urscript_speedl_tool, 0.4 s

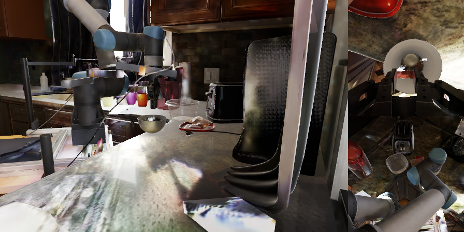R -81 174 979, -1 100 0, -15 0 -99, 25. Camera 294, 0 22 97, 100 -1 0

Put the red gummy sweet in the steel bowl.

speedl(in_tool([-0.007, 0.015, 0.003, 0.00, 0.00, 0.06]), a=5)
rq_move(255)
